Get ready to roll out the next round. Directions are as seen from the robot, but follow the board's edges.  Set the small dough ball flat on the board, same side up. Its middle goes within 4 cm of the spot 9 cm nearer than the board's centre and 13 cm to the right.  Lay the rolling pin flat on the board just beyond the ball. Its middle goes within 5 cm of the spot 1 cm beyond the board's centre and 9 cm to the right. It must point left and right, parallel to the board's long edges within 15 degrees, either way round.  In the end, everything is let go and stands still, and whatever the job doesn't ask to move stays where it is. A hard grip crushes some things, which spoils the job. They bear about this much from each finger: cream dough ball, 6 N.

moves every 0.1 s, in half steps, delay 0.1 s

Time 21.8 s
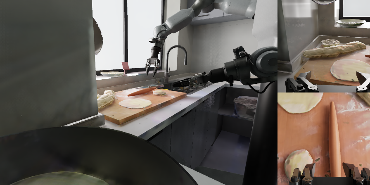C512 R517528507479594473422501563055e612408526 L535524399414528542544501590090e679501329

done
